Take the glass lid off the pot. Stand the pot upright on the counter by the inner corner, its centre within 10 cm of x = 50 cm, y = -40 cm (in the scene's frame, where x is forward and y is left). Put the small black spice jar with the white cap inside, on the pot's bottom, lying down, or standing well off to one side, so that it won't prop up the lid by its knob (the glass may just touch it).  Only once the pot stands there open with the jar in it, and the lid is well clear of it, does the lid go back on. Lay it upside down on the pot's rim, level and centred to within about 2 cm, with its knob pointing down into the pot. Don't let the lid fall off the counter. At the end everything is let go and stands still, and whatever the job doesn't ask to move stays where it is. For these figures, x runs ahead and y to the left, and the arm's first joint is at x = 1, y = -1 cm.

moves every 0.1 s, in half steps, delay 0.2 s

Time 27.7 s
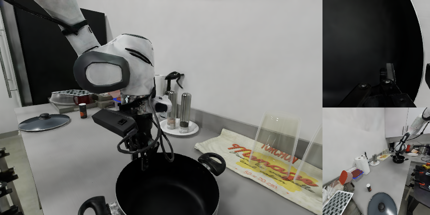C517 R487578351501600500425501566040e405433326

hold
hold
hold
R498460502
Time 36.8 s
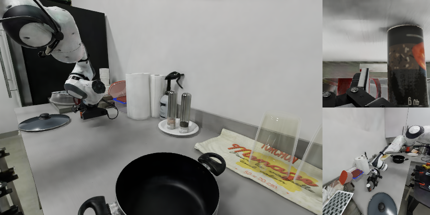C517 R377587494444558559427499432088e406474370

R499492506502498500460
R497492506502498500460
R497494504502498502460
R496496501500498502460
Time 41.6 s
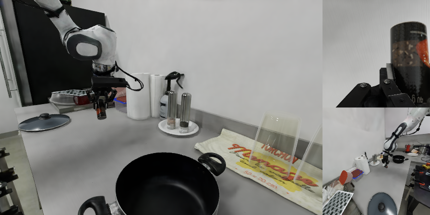C517 R432561428481597514415491448040e384425348

R536484435491506493490
R538484435491506493490
R540484430489508491490
R547484424487508492490
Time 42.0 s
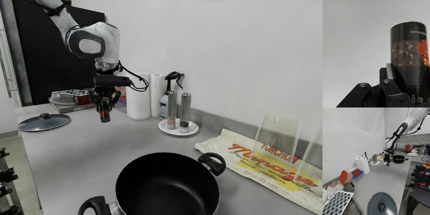C517 R439561418485598508414491450040e384424345

R534484437491506493490
R536484437491506493490
R540484434491508491490
R545484426489508491490
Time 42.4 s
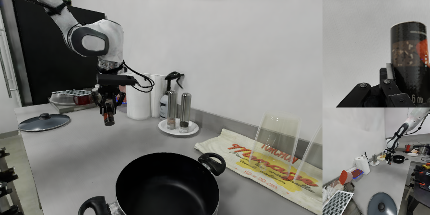C517 R446560410488599503412491453040e384424344

R535486439491506493490
R536484437491506493490
R538484437489508493490
R546484430489508491490
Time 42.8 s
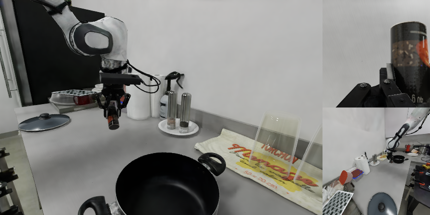C517 R454560399492600496411491456040e385423342

R535484445491506493490
R541484444491506493490
R545484442491508493490
R552484435489508491490
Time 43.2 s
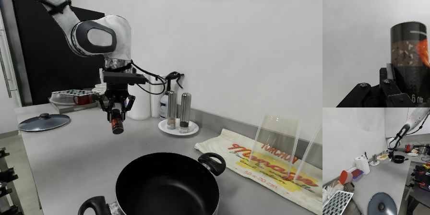C517 R460560389495599490409491459040e386423341

R544486448491506493490
R546488448491506493490
R548490446491506491490
R557492438489508491490
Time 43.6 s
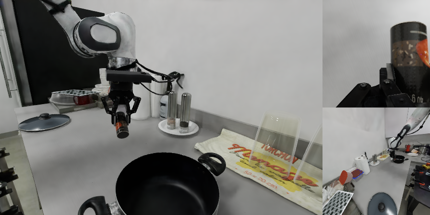C517 R467559380498599484408492462040e387423340

R546494452491506493490
R550496451491506493490
R554498449489506493490
R561500440487508492490
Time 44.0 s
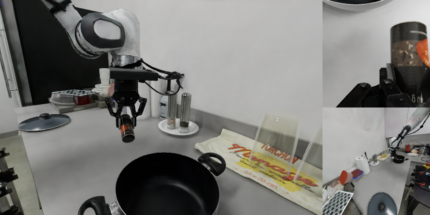C517 R474557369501598478406494465040e388423338

R551502453489506493490
R554502451489506493490
R556500449489506493490
R563500440487508492490
